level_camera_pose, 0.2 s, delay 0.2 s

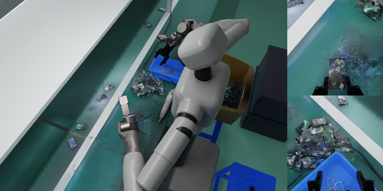R 96 1109 1078, -60 74 -30, -45 0 89, 70. L -91 1166 649, -7 83 56, 97 -7 23, 33. Camera 1236, 0 81 58, 100 0 0
R524777520440574470455500589070 L477791412493583556597493523033

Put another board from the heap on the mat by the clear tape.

R524777519440574470455501589070 L466794387494586551599498514000
